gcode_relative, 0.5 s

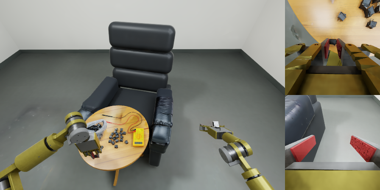R 570 -431 54, 75 -3 -66, -2 -100 1, 83. L 371 271 55, -1 0 -100, 24 -97 0, 19. Base. Camera 61 0 839, 71 0 -70, 0 -100 0

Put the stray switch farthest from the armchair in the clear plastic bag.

T2 G91 G1 X1.3 Y-1.0 Z18.9 A0.0 B0.0 C0.1 S14.7
